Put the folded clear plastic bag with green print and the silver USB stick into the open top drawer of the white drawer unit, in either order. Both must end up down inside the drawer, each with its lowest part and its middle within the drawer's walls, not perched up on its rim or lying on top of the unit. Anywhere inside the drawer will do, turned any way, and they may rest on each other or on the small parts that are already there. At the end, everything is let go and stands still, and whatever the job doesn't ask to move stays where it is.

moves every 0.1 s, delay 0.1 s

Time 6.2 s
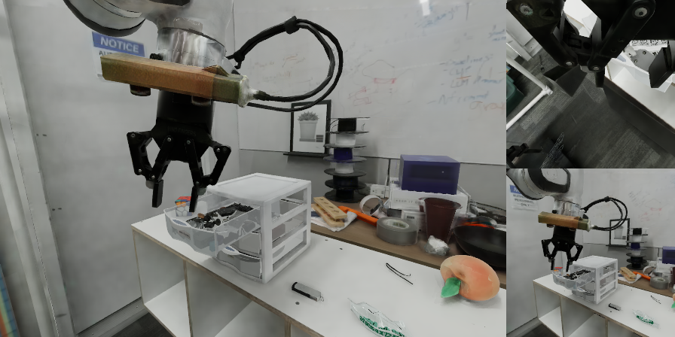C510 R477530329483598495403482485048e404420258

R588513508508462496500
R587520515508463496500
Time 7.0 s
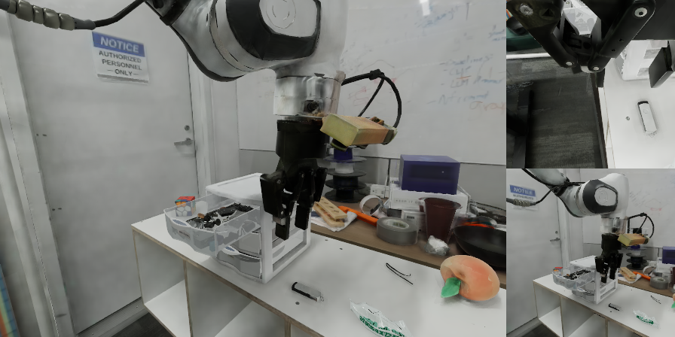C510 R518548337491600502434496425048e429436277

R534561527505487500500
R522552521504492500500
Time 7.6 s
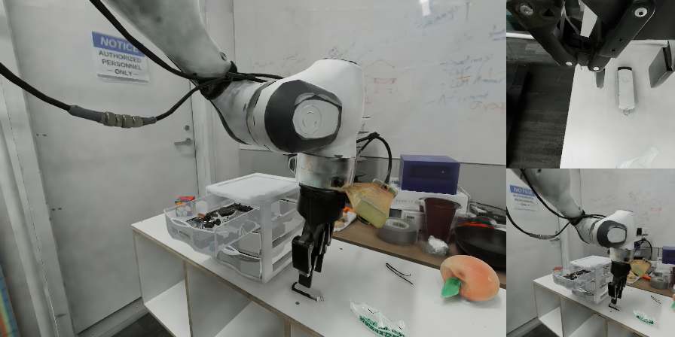C510 R524571343492600503442498418048e439450285

R507503508503499501500
R507499507504499501500
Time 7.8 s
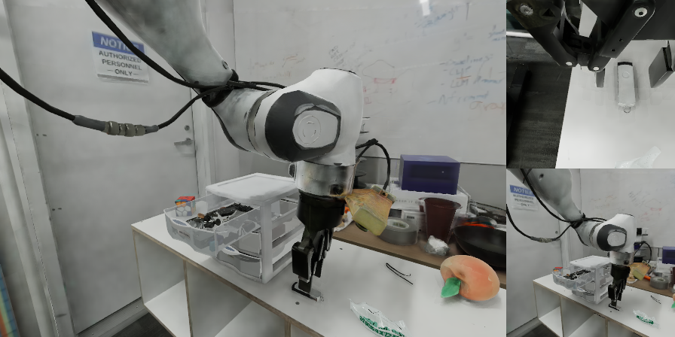C510 R524572343492600503443497418048e440450285

R507497507503500500500
R506498506503500501500
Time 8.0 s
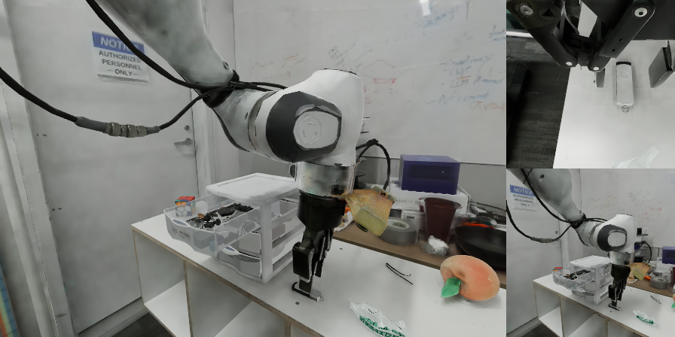C510 R525572343492600503443498418048e440451285

R506498506503500501500
R505499505
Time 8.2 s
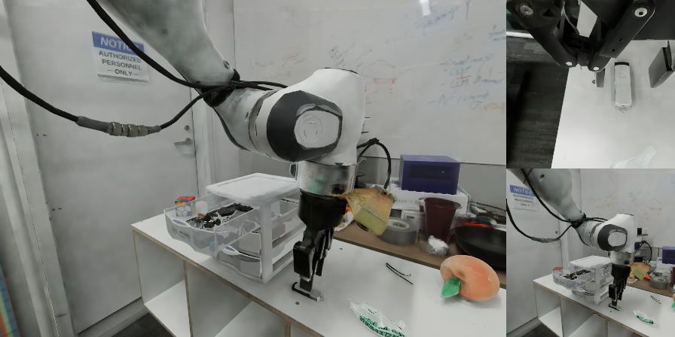C510 R525572344492600504443499418048e440451285

R503500502
hold
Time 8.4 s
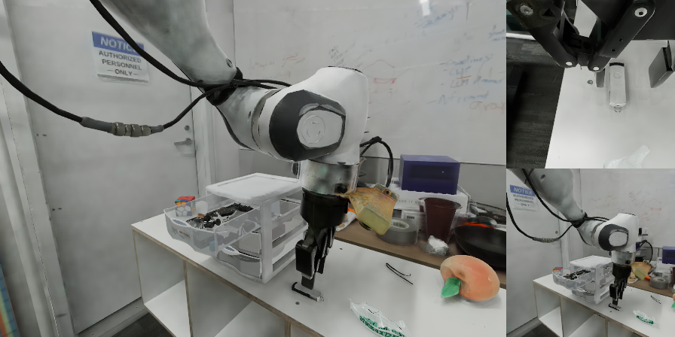C510 R526571345492599506443500418048e441451284

hold
hold
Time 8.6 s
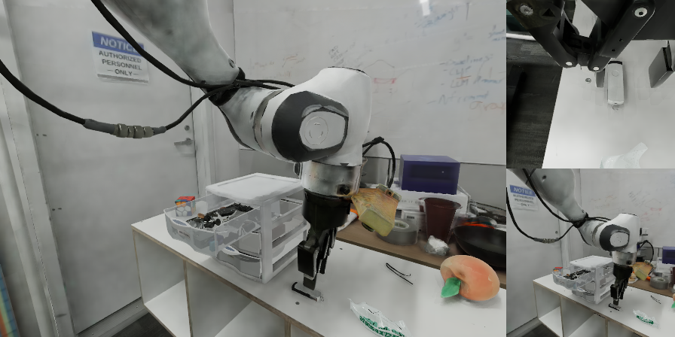C510 R527572345491599506443500418048e441452284

R498499500
R498499499
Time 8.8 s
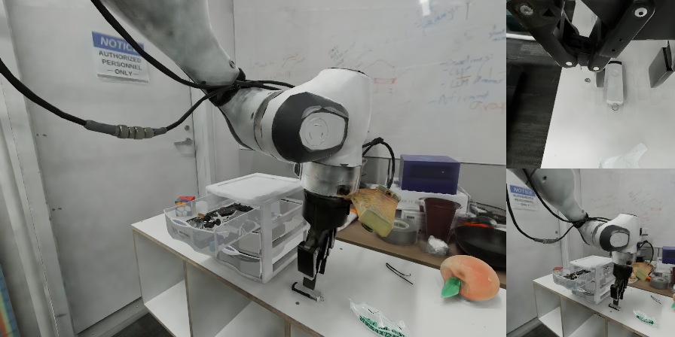C510 R526572345491599506443500418048e441452284

hold
hold
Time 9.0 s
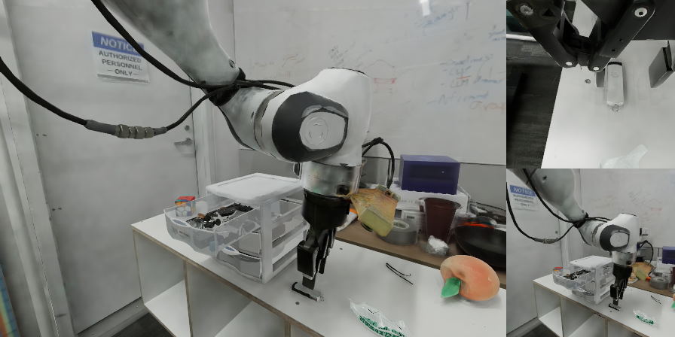C510 R526572345491599506443500418048e441452284

hold
hold
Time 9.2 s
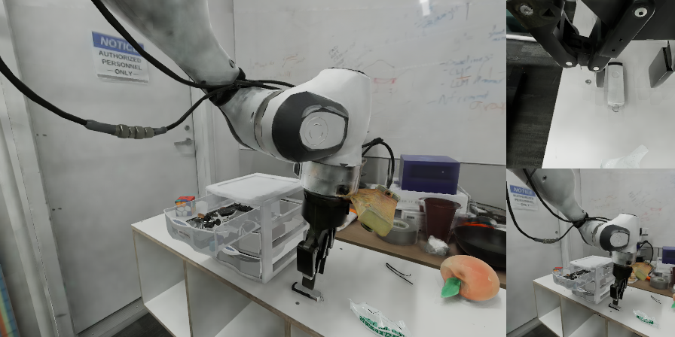C510 R526572345491599506443500418048e441452285

hold
R499502499499501498500
R499505499498501497500
R498506498498502497500
R498509498497502495500
R498512498496503494500
R499512497495504493500
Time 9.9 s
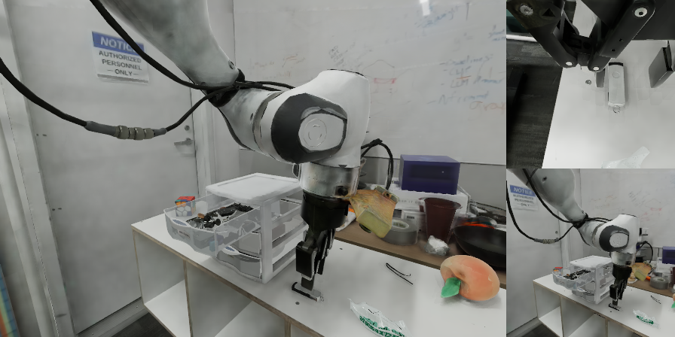C510 R526573345491599506442500418048e441452285

R499513496495504493500
R500512496495504492500
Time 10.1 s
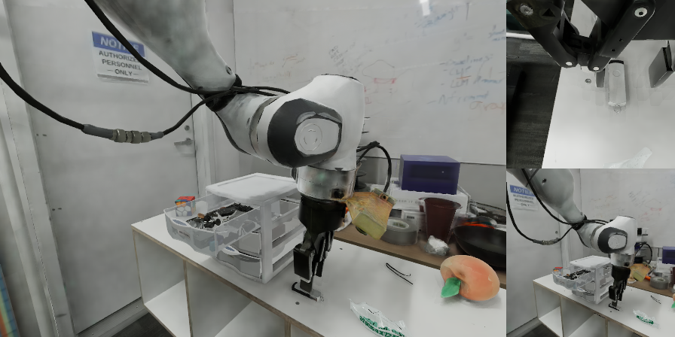C510 R525575345493600504441499419048e441452286

R501511495495503492500
R501511495496502493500
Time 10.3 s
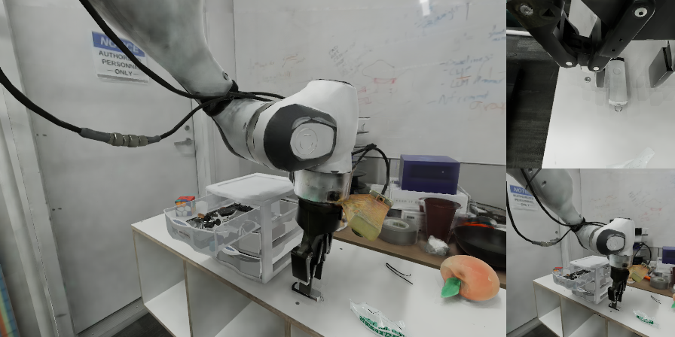C510 R525576346495600503440499420048e440453287

R501511495496502495500
R502510495497502495500
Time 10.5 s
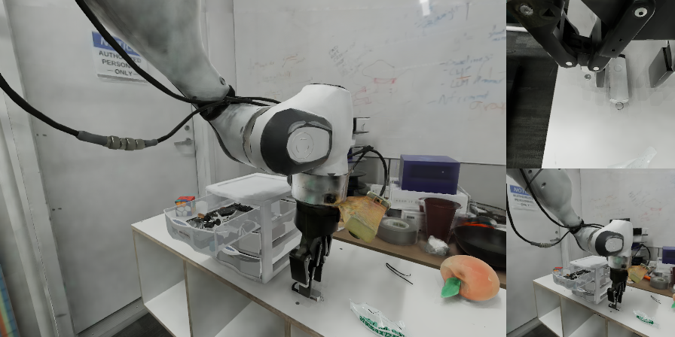C510 R525577346496600502440499420048e440453288

R503511495497502495500
R503511496498501495500
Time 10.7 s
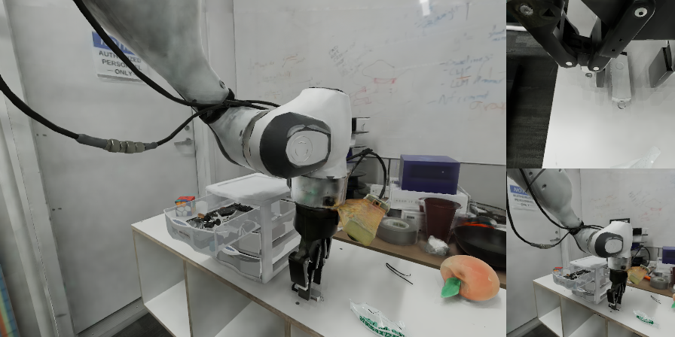C510 R525578345496600502439499420048e440453288

R502510497498501496500
R502511497498501496500
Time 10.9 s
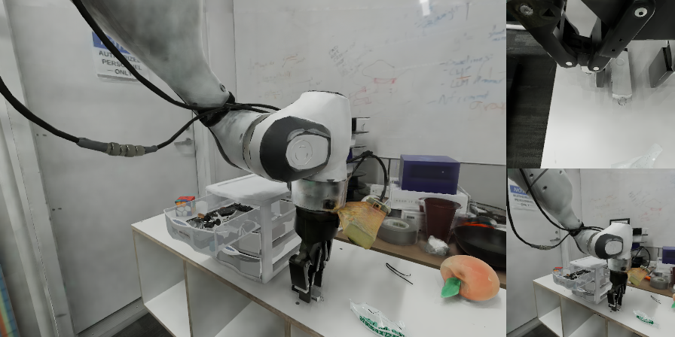C510 R525579345496600502439499420048e440454288

R502512497498501496500
R500500500500500500500
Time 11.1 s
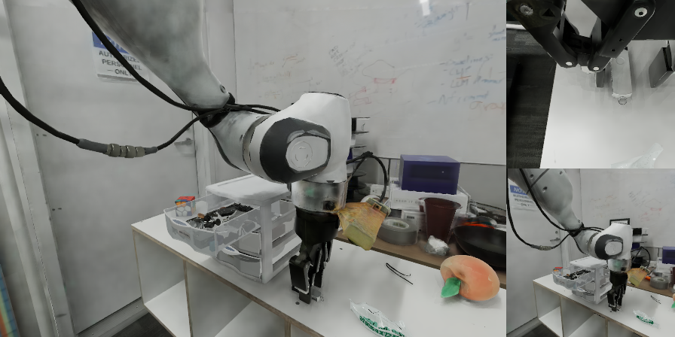C510 R525579345496600502439499420048e441454288

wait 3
R500498500
R500497500
R500497500500500500460
R500497500500500500460
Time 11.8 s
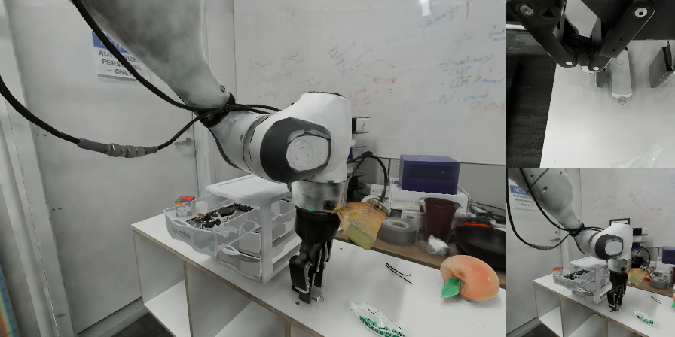C510 R525579345496600502439499421047e441454288

R500498500500500500460
R499498499500500500465
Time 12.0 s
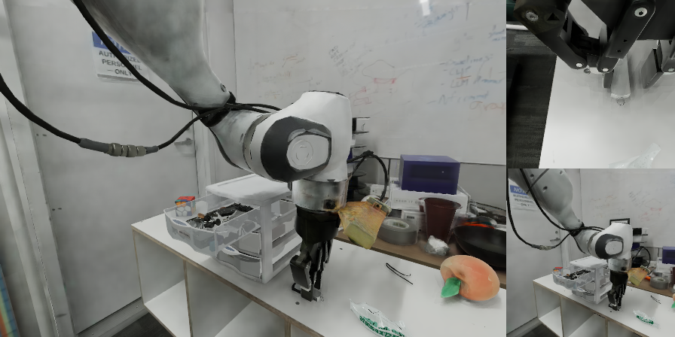C510 R525579345496600502439499420030e441454288

R499499498500500500476
R499499498500500500483
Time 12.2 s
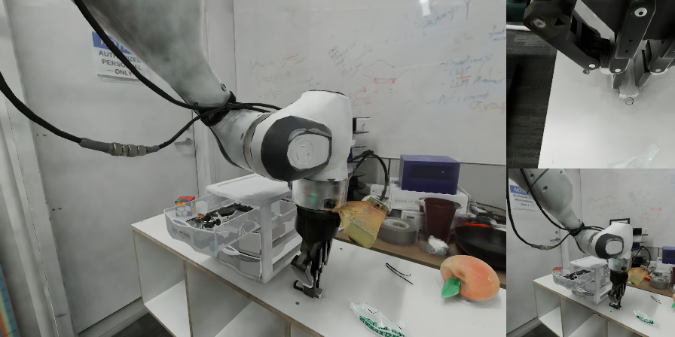C510 R525579346496600502439499421017e441454288

R499499498499500500484
R499499498499500500484
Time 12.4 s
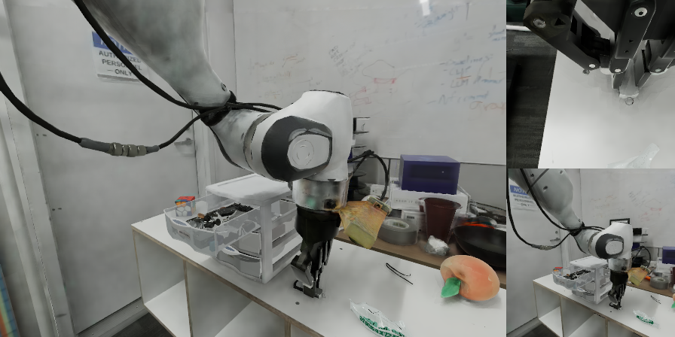C510 R525579346496600502439499421017e441454288

R499499498
R499499498
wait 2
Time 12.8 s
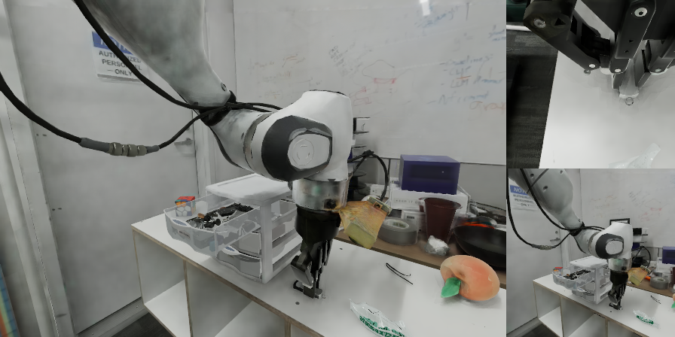C510 R525579345496600502440499420017e441454288

hold
hold
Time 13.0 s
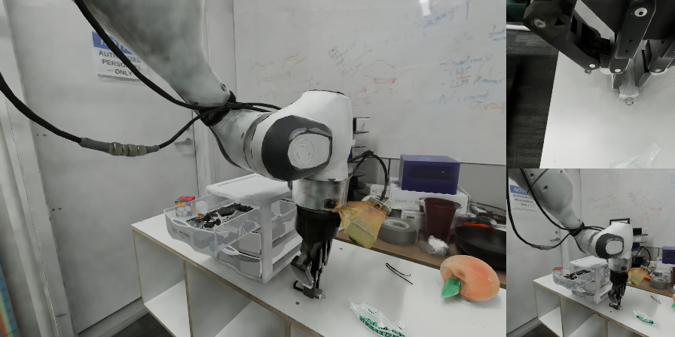C510 R525579345496600502440499420017e441454288

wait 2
R499490500
R499480500
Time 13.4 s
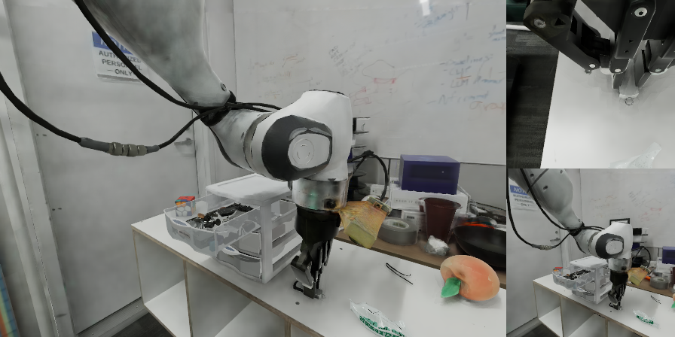C510 R525579345496600501439499420017e441454288

R499465500500504499490
R498453500500508499490
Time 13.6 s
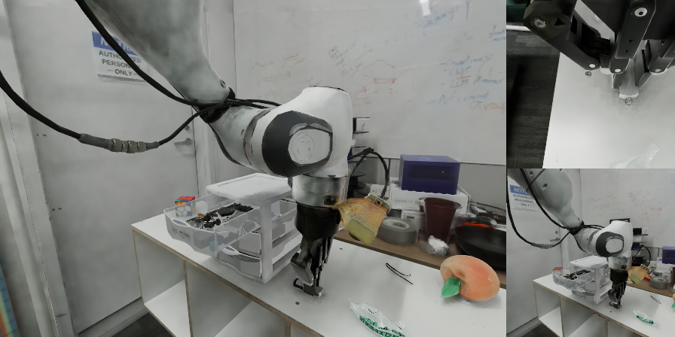C510 R525575345496600501439499421017e440452287

R494442498500517499490
R490436496499524499490
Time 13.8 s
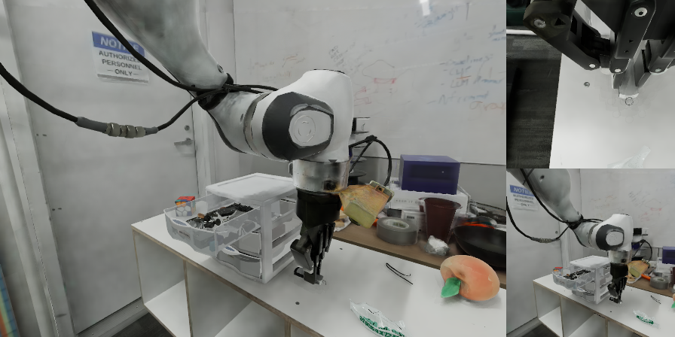C510 R526567346496600502434499425017e438449285

R484436493499530499490
R479438493499534499490
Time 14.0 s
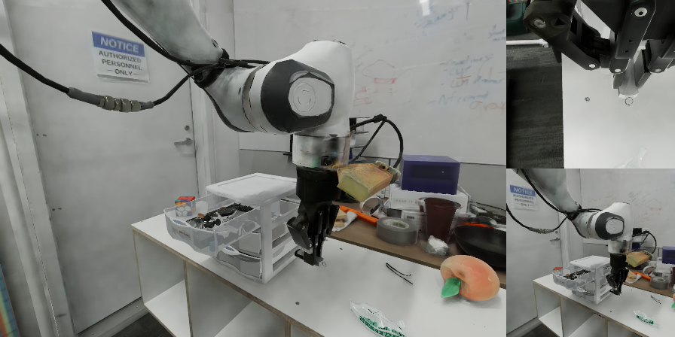C510 R525560345497600502426499433017e435445284

R474444492499536500490
R472448491499537500490
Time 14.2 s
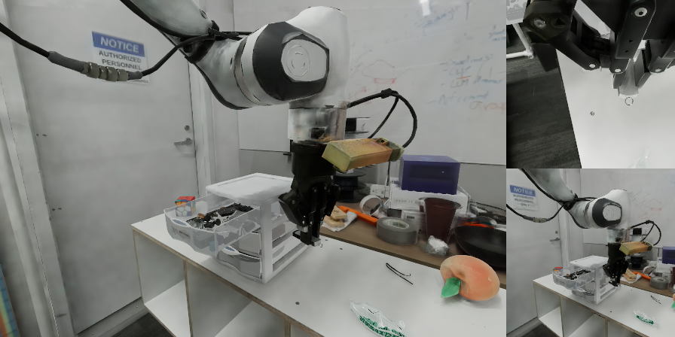C510 R523548345497600502413499451017e430439281

R469453491498537499490
R467456492498537499490
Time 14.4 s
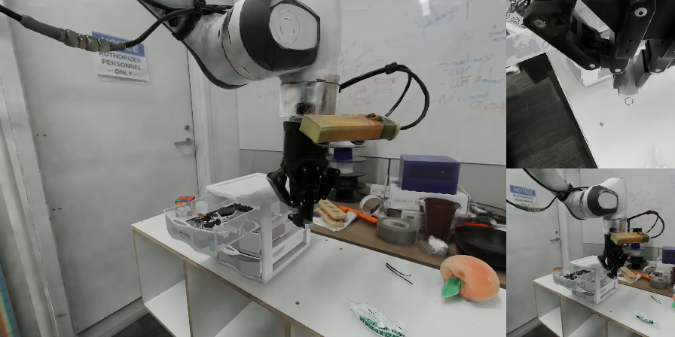C510 R519540344498600502405498468017e426435279

R461460496499537499490
R456463500499537499490
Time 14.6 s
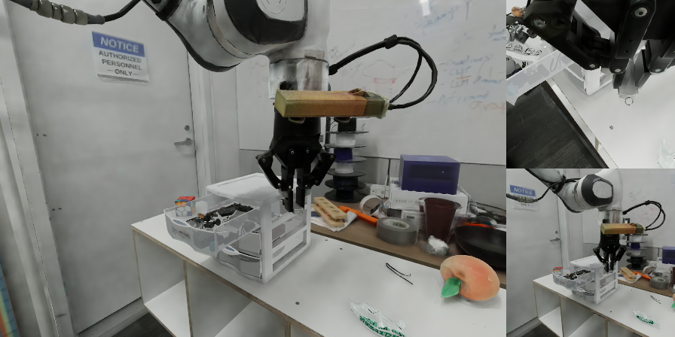C510 R514533343498600501401499487017e421432276

R448474506499537499490
R442483512499537499490
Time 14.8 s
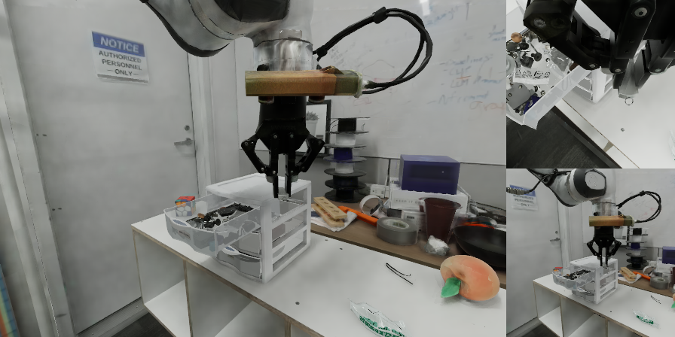C510 R508528344499600500400499506017e416428273

R441496517500533499490
R442505520500529499490
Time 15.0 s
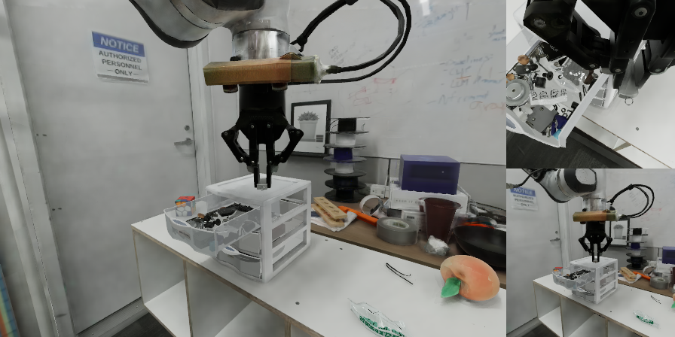C510 R499526346499600500403499524017e412426271

R453512518500522499490
R462517517501516498490
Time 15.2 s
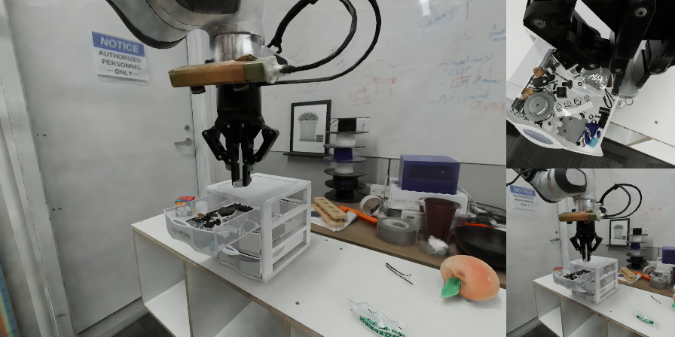C510 R490527349498600498407499537017e409425270

R477518513502509498490
R487518509502505498490
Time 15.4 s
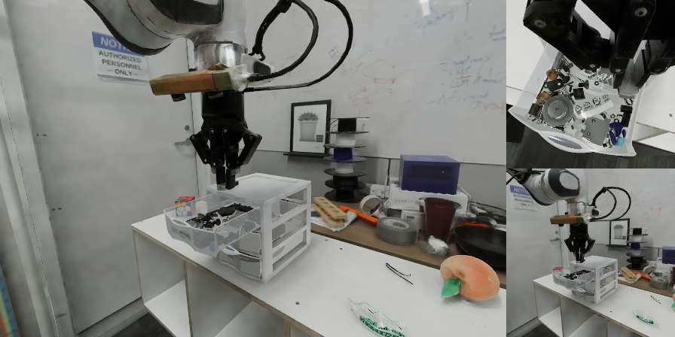C510 R486528351498600498409499542017e408424270

R496513505502502498490
R500507504502501498490
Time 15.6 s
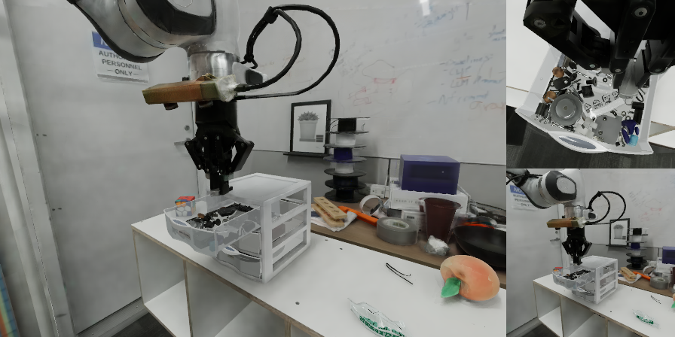C510 R484531351498600498410499544017e408424270

R502503505502500498490
R502502506503500498490
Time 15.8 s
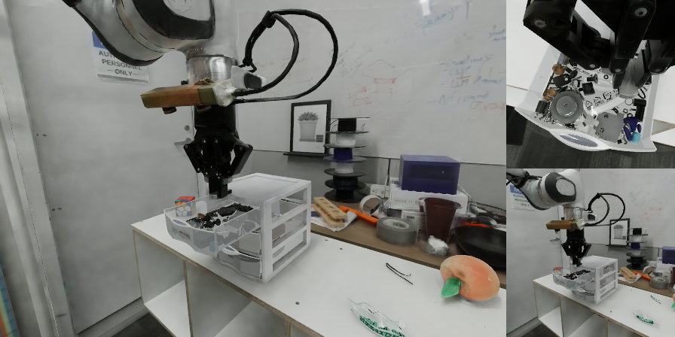C510 R483532351498600498410499544017e408424270

R502501506503500498490
R502501506502500498490
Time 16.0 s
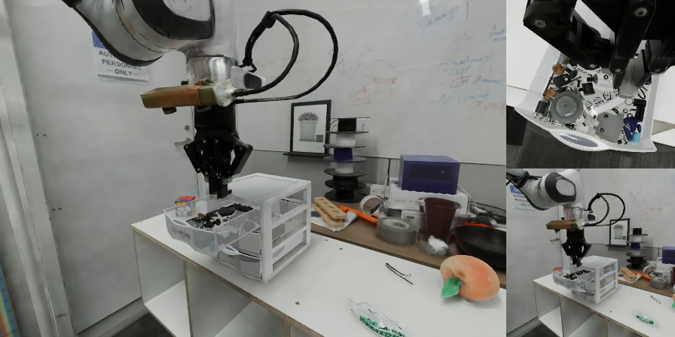C510 R484532351498600498410499544017e408424270

R501501504
R500501503
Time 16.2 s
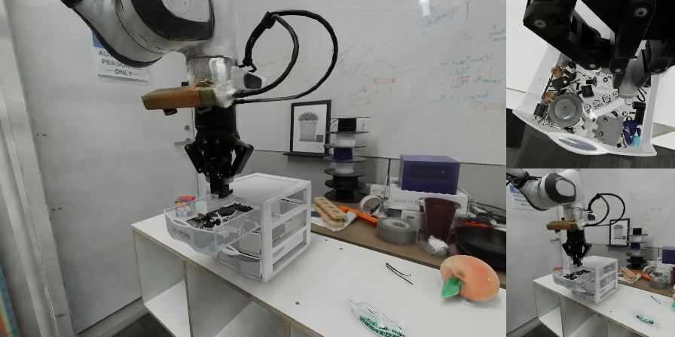C510 R484532352499600499410500544016e408424270

hold
hold
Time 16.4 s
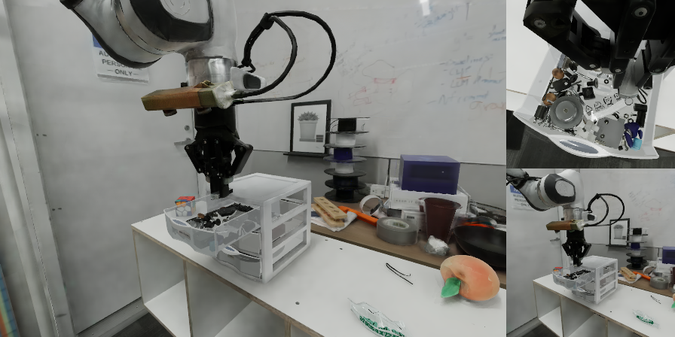C510 R484532352500600500410500544016e407424270

hold
hold
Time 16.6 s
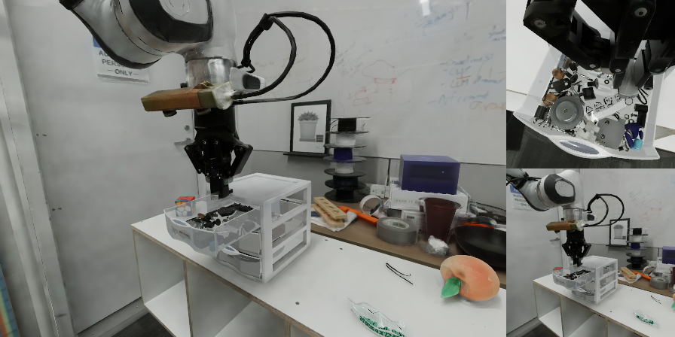C510 R484532352500600500410500544016e407424270

hold
hold
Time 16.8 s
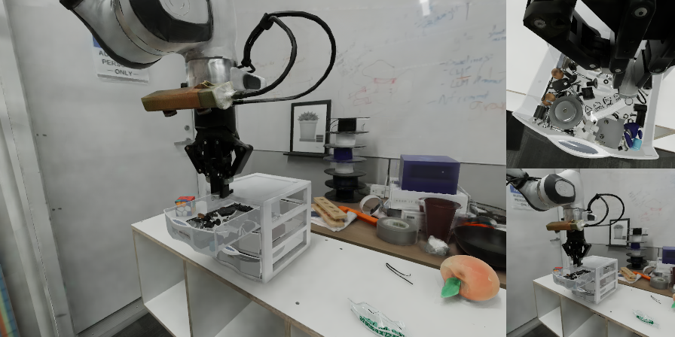C510 R484532352500600500410500544016e407424270

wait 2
R497510500
R494520499
R494520499
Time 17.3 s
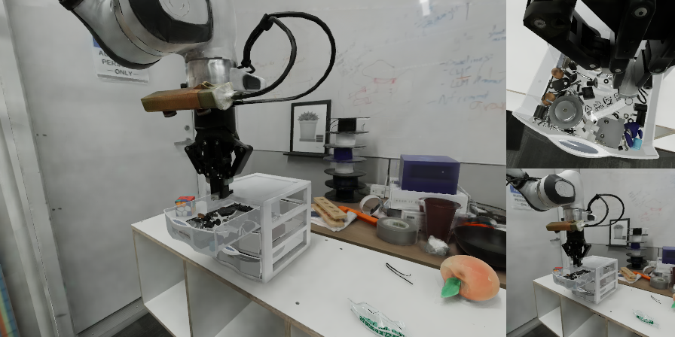C510 R484534352500600500410500544016e407424270

R495523500500501500490
R498523502
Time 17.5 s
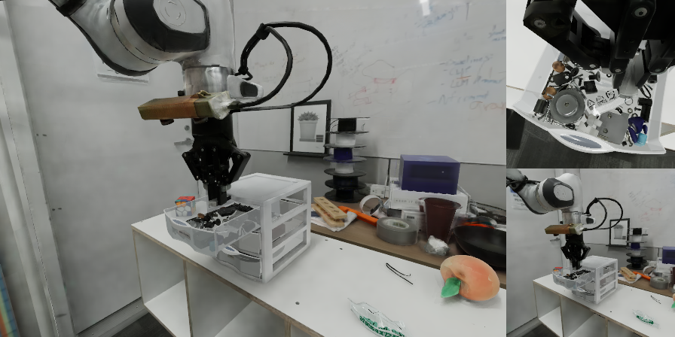C510 R482537351500600500410500544016e407424270

R500523503
R501521503
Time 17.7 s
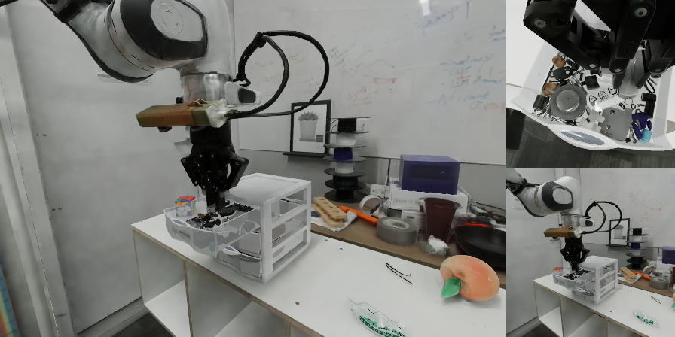C510 R482539351500600500410501544016e408424271

R501519503
R501514504
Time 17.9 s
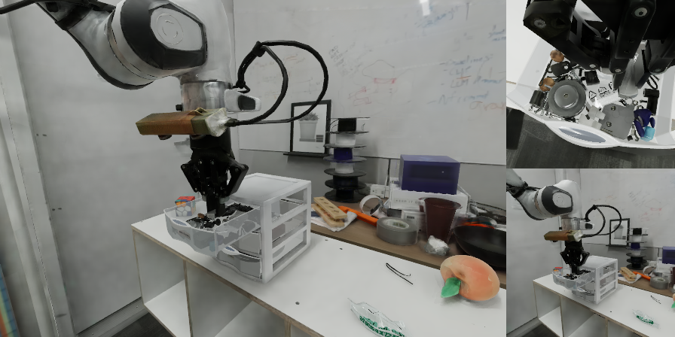C510 R482541351501600500410501544016e408425271

R501512504
R501512505
